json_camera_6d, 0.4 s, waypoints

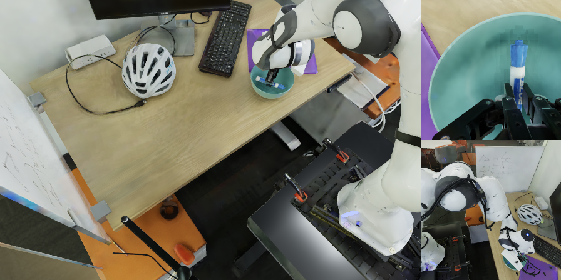R 239 -231 1188, -1 45 89, -41 81 -41, 16. Camera 987, 1 -46 -89
{"arm": {"position": [0.239, -0.231, 1.188], "rotation": [0.913, 0.367, -0.178, -0.408, 0.813, -0.415], "gripper": 0.016}}

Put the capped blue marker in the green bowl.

{"arm": {"position": [0.238, -0.231, 1.190], "rotation": [0.910, 0.370, -0.184, -0.414, 0.808, -0.420], "gripper": 0.000}}
